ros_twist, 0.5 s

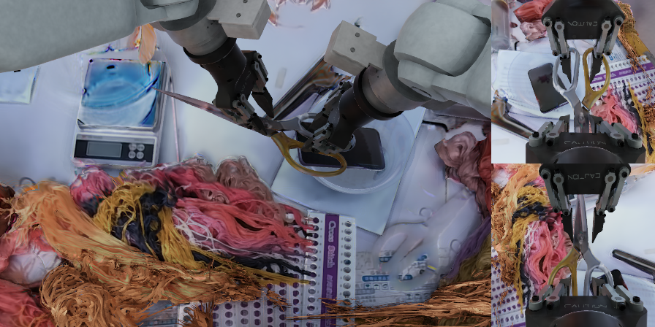R 489 -13 208, 7 37 -93, 98 -21 -1, 32. L 505 52 212, -8 -42 -91, -98 21 -1, 31. Camera 116 27 942, 40 6 -91, 14 -99 0

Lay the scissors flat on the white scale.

right_twist: {linear: {x: 0.002, y: -0.002, z: 0.000}, angular: {x: 0.00, y: 0.00, z: 0.01}}
right_gripper: {position: 0.048}
left_twist: {linear: {x: 0.000, y: 0.000, z: 0.001}, angular: {x: 0.00, y: 0.00, z: 0.00}}
left_gripper: {position: 0.000}
